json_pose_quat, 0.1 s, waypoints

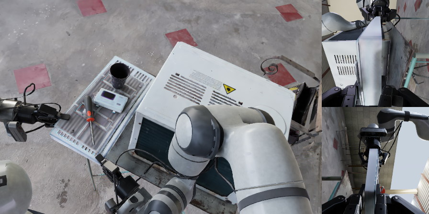R 305 170 69, 48 88 6, -3 -5 100, 21. L 411 339 77, 14 -99 -1, -2 1 -100, 36. Camera -6 2 1007, 53 1 -85, 25 -96 14
{"right": {"position": [0.305, 0.170, 0.069], "rotation": [0.181, 0.169, 0.663, 0.706], "gripper": 0.021}, "left": {"position": [0.411, 0.339, 0.077], "rotation": [0.043, -0.054, 0.709, -0.702], "gripper": 0.036}}

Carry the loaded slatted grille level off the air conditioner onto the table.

{"right": {"position": [0.306, 0.166, 0.054], "rotation": [0.176, 0.167, 0.665, 0.707], "gripper": 0.000}, "left": {"position": [0.410, 0.336, 0.062], "rotation": [0.046, -0.055, 0.708, -0.702], "gripper": 0.000}}
